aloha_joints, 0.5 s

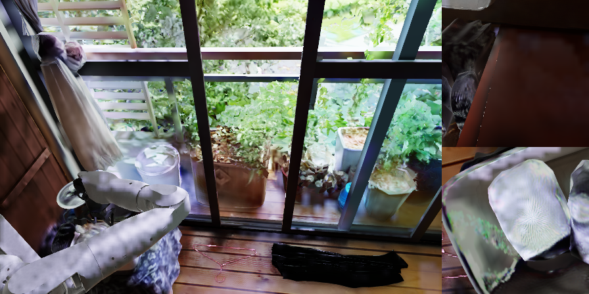R joints -78 -40 97 109 4 6 91, 432 -78 609, -23 -12 -96, 22 96 -18, 89. L joints 55 120 -40 -154 18 -46 81, 196 319 845, -2 1 -100, -5 100 1, 89. Camera -262 -742 1707, 73 13 -67, 12 -99 -7
[0.957, 2.098, -0.701, -2.688, 0.308, -0.804, 1.414, 0.99, -1.360, -0.691, 1.690, 1.910, 0.065, 0.112, 1.586, 0.99]

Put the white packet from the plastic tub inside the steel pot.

[0.957, 2.098, -0.701, -2.688, 0.308, -0.804, 1.414, 0.99, -1.323, -0.684, 1.711, 1.856, 0.086, 0.274, 1.540, 1.00]
